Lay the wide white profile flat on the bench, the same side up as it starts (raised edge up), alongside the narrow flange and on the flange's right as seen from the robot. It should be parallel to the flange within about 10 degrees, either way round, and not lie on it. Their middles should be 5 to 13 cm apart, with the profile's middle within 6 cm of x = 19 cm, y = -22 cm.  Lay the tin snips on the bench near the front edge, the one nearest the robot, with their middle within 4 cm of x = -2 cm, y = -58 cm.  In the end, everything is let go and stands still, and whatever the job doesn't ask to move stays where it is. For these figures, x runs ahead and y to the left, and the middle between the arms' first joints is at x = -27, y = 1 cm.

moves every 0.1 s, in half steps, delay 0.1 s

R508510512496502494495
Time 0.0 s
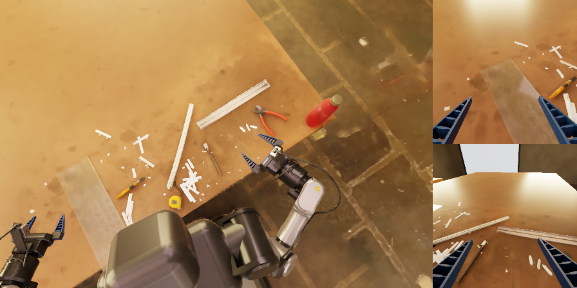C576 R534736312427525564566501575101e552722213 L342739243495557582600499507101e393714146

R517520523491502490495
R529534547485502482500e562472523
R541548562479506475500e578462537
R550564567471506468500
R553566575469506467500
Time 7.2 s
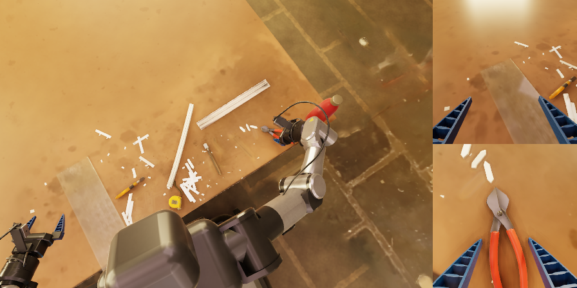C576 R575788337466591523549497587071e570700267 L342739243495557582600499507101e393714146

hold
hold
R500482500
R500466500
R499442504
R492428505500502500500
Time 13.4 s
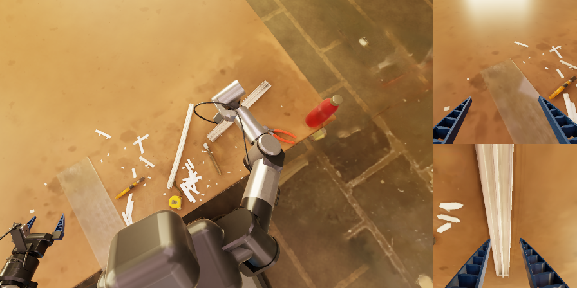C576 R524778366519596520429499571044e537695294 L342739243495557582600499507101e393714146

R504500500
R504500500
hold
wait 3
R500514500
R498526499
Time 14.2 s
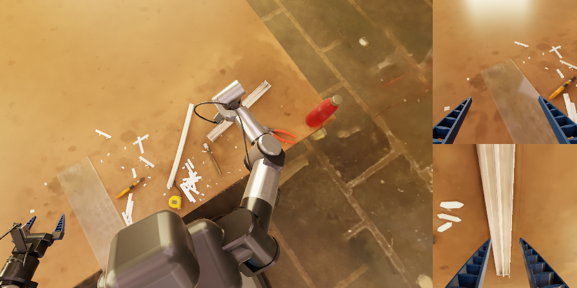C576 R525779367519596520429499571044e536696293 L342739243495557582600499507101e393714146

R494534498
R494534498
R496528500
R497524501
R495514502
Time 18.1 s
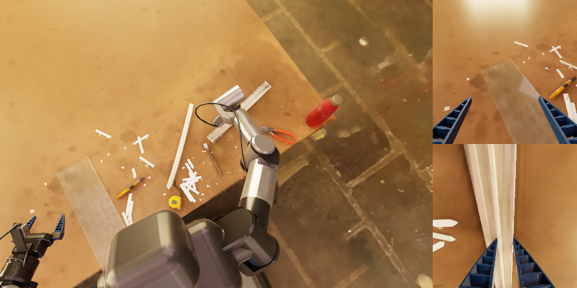C576 R524788364517597517430500571022e534697294 L342739243495557582600499507101e393714146

R498486499
R500472500
R501454503
R502444501
R501452503
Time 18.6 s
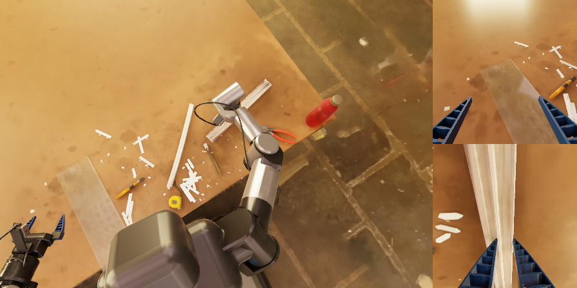C576 R523780364517597517430500571022e537694294 L342739243495557582600499507101e393714146

R502466501e519472507
R500482500e511480506
R504490506
hold
hold
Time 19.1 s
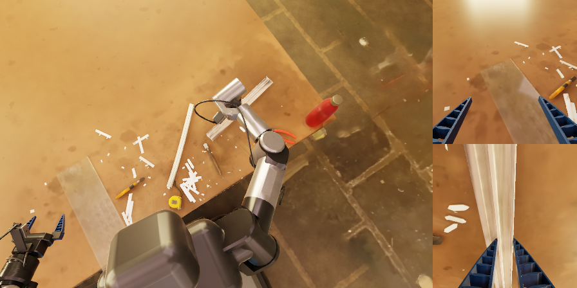C576 R524776364517597517430500571022e540691295 L342739243495557582600499507101e393714146

R483498494500494500490
R466498487500488500490
R434500471500480500490
R414500462500474500490
R391502453498466499490
R386502451498464499490
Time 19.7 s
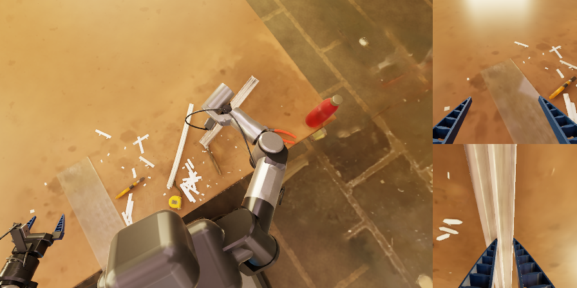C576 R506775357514597520417500556022e538692295 L342739243495557582600499507101e393714146

R377498452499464502490e464496512
R379496453499464502490e458492514
R394500459500466500490
R403504462500470500490
R437526474500480500490
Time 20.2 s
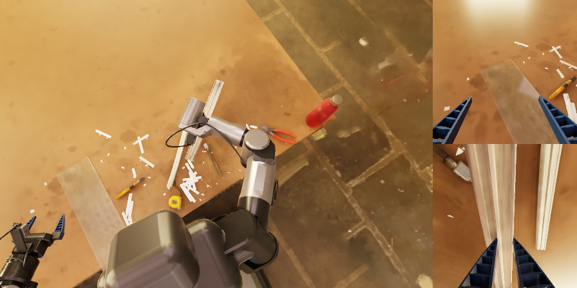C576 R478776346507597522404500530022e529693296 L342739243495557582600499507101e393714146

R461546485500488500490
R489548494e479506499
R498540493e487502500
R503526503
R502522501
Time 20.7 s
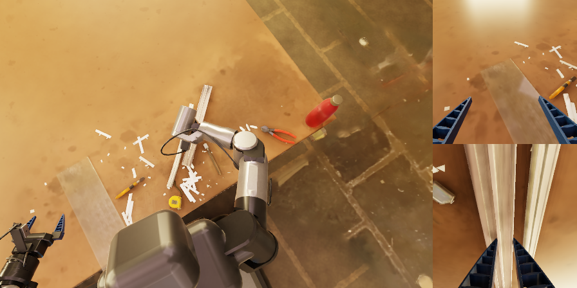C576 R473785344505597523403500524022e523696296 L342739243495557582600499507101e393714146

R501514498
R503508499
hold
hold
hold
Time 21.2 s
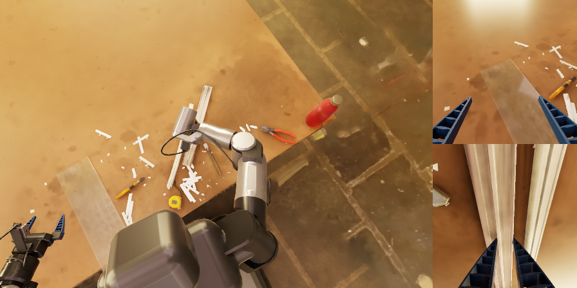C576 R473787344506597523403500524022e522697295 L342739243495557582600499507101e393714146

hold
R501502498500500500514
R501500498500500500511
R499500497500500500508
hold
hold
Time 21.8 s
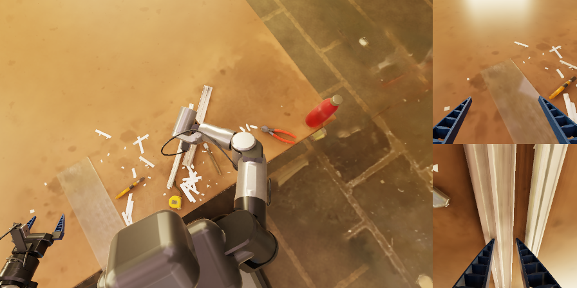C576 R473787344505597523403500524032e523696296 L342739243495557582600499507101e393714146

hold
R500480500
R502460501
R500432504501502503540
R502416505501502503540
R534410506502500501540
R564410507502500501535e576428513
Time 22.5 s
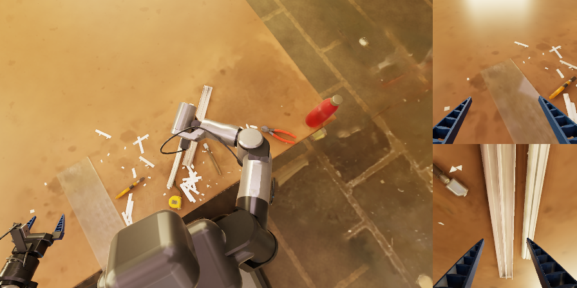C576 R476772343506597522403500525078e530689297 L342739243495557582600499507101e393714146

R585424506502500501523e588424503
R592436506503498499509
R570458502
R548472503
R520488499
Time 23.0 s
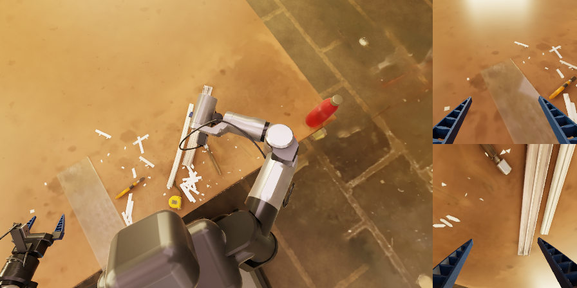C576 R495758344506597523403500524100e546676297 L342739243495557582600499507101e393714146

R506496500e506484500
Re499488502
R500494504
R497496503
R497496501
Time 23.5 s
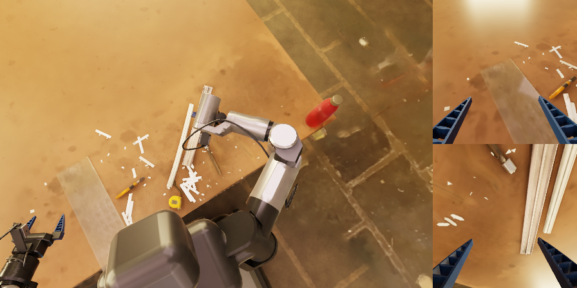C576 R496758344506597523403500524100e548674297 L342739243495557582600499507101e393714146

hold
hold
hold
hold
hold
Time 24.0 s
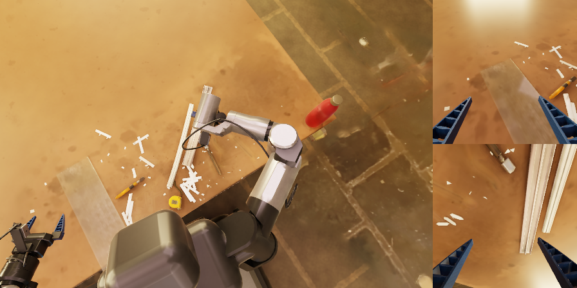C576 R496757344506597523403500524100e548674297 L342739243495557582600499507101e393714146

hold
hold
hold
hold
hold
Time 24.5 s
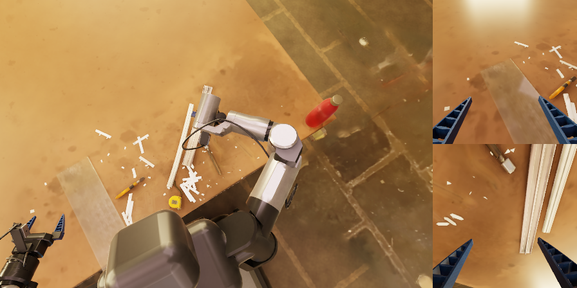C576 R496757344506597523403500524100e548674297 L342739243495557582600499507101e393714146

hold
hold
hold
hold
hold
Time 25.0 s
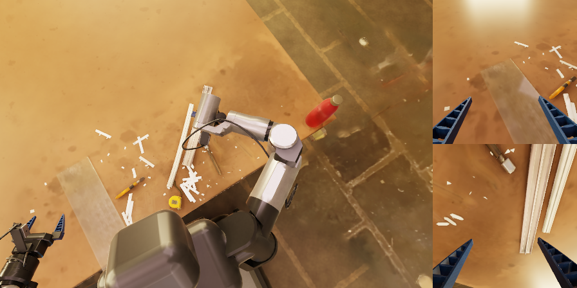C576 R496757344506597523403500524100e548674297 L342739243495557582600499507101e393714146

done
